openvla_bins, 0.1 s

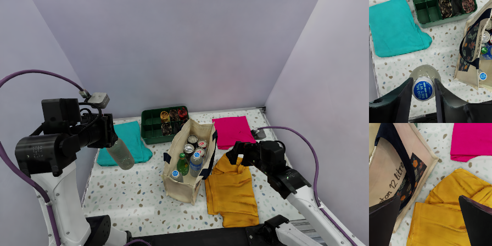R 231 132 745, -35 -33 88, 93 2 37, 85. L -252 45 568, 10 -17 98, 99 5 -9, 30. Camera 901, -2 -62 -78

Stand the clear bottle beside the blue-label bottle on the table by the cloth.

128 128 128 128 128 128 255 120 132 136 127 125 124 0
